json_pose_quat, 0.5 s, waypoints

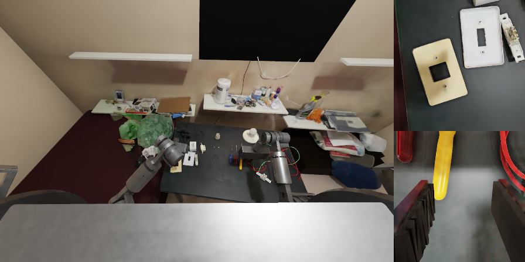R 463 -351 95, 4 2 -100, -7 -100 -2, 33. L 483 119 229, 40 -9 -91, -22 -97 0, 96. Base. Camera 62 1 953, 61 0 -79, 0 -100 0
{"right": {"position": [0.463, -0.351, 0.095], "rotation": [0.009, -0.999, 0.034, -0.018], "gripper": 0.033}, "left": {"position": [0.483, 0.119, 0.229], "rotation": [0.024, 0.972, -0.110, 0.209], "gripper": 0.096}, "base": [0.000, 0.000, 0.000]}

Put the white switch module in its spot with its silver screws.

{"right": {"position": [0.415, -0.417, 0.104], "rotation": [0.043, -0.965, -0.244, -0.085], "gripper": 0.043}}
